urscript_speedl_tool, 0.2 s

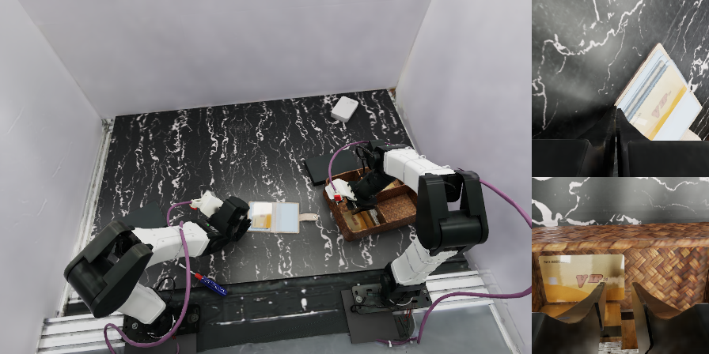R 240 848 426, -47 87 -12, -31 -3 95, 25. L -83 872 393, 10 75 65, 61 -56 56, 0. Camera 891, -2 84 54, 100 2 0

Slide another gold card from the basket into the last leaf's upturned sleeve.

speedl(in_tool([-0.001, -0.005, 0.005, 0.01, 0.02, 0.00]), a=5) # right
rq_move(182) # right
speedl(in_tool([0.000, 0.000, 0.000, 0.00, 0.00, 0.00]), a=5) # left
rq_move(255) # left
